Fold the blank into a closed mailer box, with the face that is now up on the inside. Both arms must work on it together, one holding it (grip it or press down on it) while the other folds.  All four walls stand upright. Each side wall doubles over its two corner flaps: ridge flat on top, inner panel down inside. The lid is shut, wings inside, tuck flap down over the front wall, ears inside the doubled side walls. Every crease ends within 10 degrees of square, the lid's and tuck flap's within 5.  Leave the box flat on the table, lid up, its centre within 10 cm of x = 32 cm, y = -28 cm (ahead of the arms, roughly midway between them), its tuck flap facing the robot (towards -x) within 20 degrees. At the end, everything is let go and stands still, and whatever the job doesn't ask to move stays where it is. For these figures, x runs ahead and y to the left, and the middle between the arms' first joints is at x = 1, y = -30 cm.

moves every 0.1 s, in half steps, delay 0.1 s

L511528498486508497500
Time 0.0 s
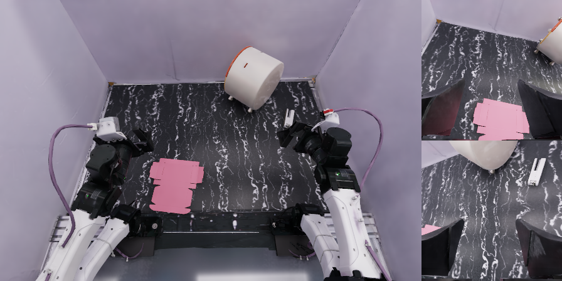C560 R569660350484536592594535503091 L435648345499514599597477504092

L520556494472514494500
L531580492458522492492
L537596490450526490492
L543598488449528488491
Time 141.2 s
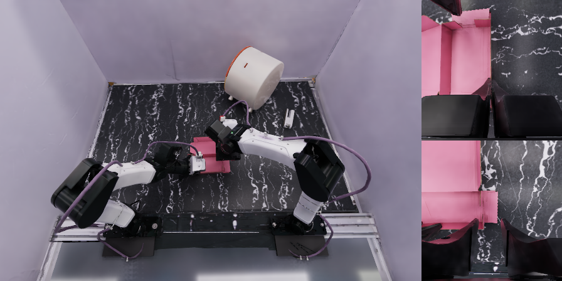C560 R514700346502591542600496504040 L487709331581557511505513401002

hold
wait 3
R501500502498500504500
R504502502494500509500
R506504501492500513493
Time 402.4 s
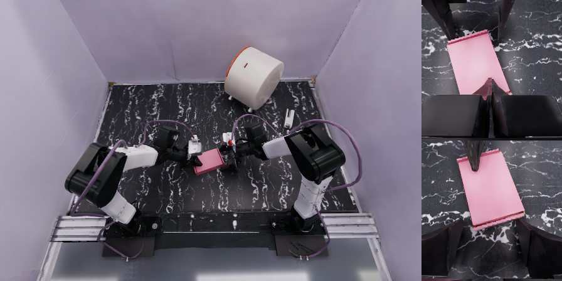C560 R508711347409540495495501600092 L489704339588547501502498400000

R524462482490492499500 L503500505
R521460474486490497500 L503500505
R503466483489480498500 L503500505
R489470491491468501500 L503500505
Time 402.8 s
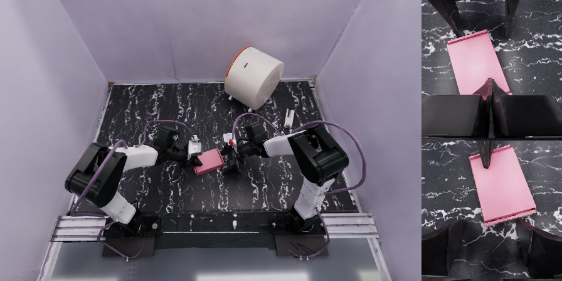C560 R509709343411543488491510599092 L489704339588547501502498400000

R477466508500466507500 L503500505
R471464514507468514500 L503500505
R478466507510476515500 L503502505
R483466504510482515500 L503502505
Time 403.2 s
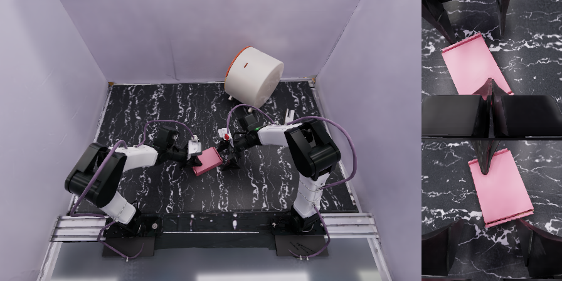C560 R506707347413544478479509597092 L489704339588547501502498400000

R481464508511484517500 L503502505
R477460513512484518500 L503502505
R475458517513484520500 L503502505
R477458516513486520500 L503502505
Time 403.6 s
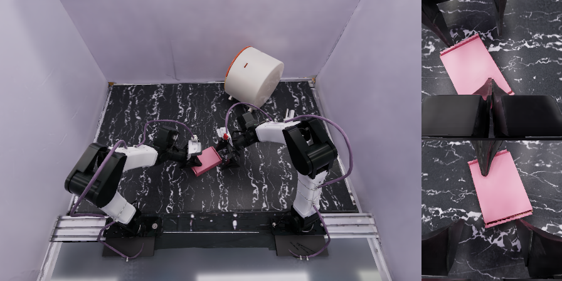C560 R505706348414544475475506597092 L489704339588547501502497400000

R483464511509488518500 L503502505
R493480504503492512500 L503502505
R503496508502498506500 L503502505
R511498512 L504502502
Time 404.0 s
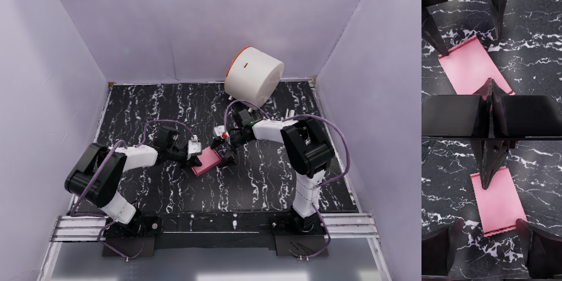C560 R501703347413539471469502595092 L489704339588547501502497400000

R510496515 L504502502
R510494515 L504502502
R510494515 L504502502
R510494515 L504502502
R510494515 L504502502
R510494515 L504502502
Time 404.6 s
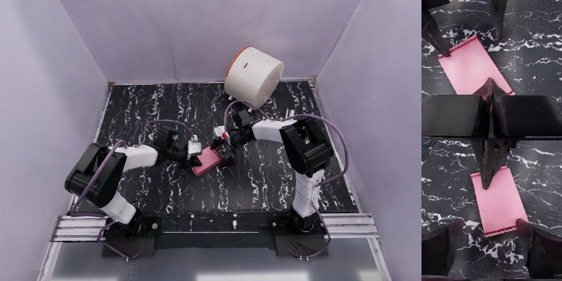C560 R501703347413538470468502595092 L489704339588547501502497400000

R509494513 L504502502
R507494510 L504502502
R506496508 L504502502
R502496503 L504502502
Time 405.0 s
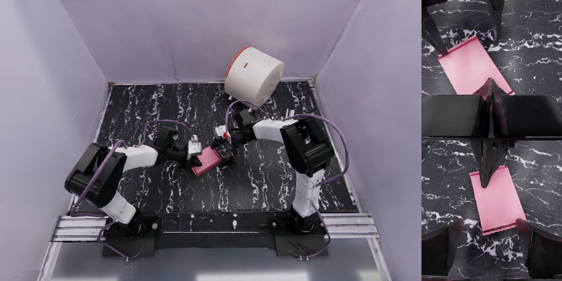C560 R502703349412538471469500595092 L489704339588547501502497400000

R500496500 L504502502
R500496500 L504502502
L504502502
L504502502
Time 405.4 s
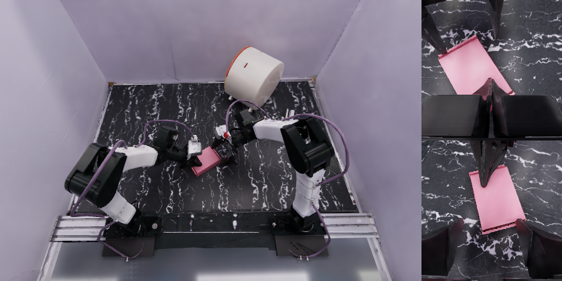C560 R502703349412538471469501595092 L489704339588547501502497400000

L504502502
R501488502 L504502502
R501480502 L504502502
R502472503 L504502502
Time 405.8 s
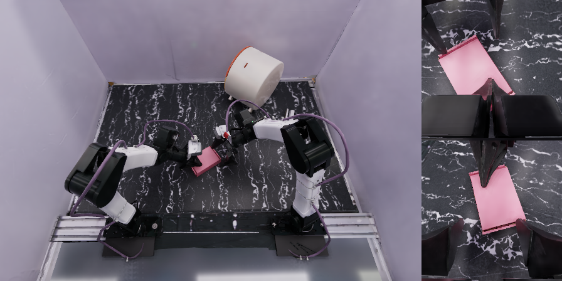C560 R502703349412538471469501595092 L489704339588547501502497400000

R504468502 L504502502
R504470502 L504502502
R503474501 L504502502
R498478504504492502500 L504502502
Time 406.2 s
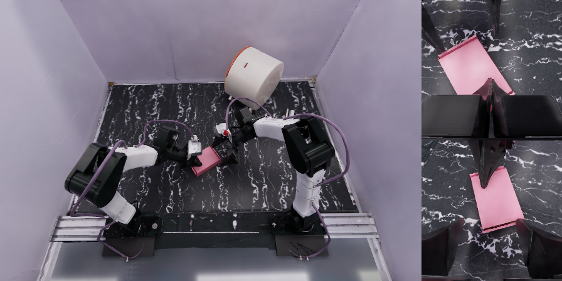C560 R502701349412538471469503595092 L489704339588547501502497400000

R493482507504486502500 L504502502
R488486511504480502500 L504502502
R491506501497478499500 L504502502
R497522488492478496500 L504502502
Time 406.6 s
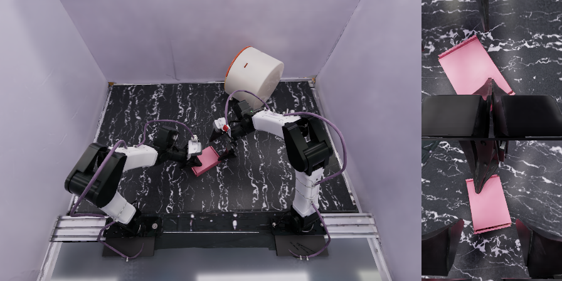C560 R500696354414538467463496593092 L489704339588547501502497400000

R499522484491476494500 L504502502
R498516487492476496500 L504502502
R495512489493476497500 L504502502
R500514478491482497500 L504502502
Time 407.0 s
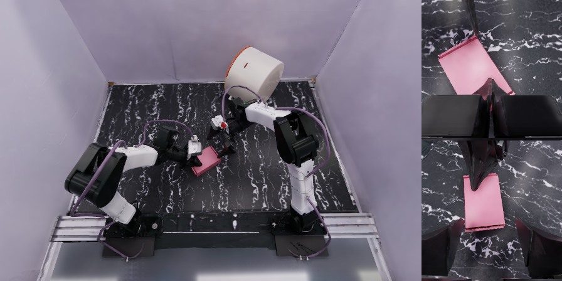C560 R498698357417538459454495588092 L489704339588547501502497400000

R504512471489488495500 L504502502
R505516468489492495500 L504502502
R501520476492494496500 L504502502
R498520479493496497500 L504502502
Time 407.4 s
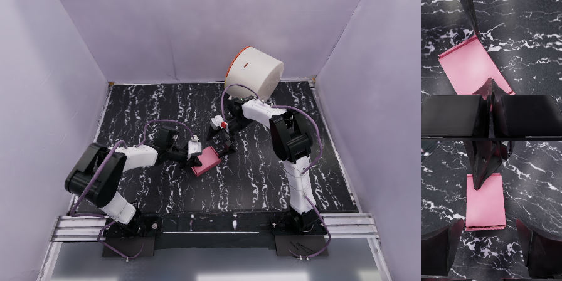C560 R499698356419538455450497587092 L489704339588547501502497400000

R497526481493496497500 L504502502
R497530481493496497500 L504502502
R497530481493496497500 L504502502
R497528481493496497500 L504502502
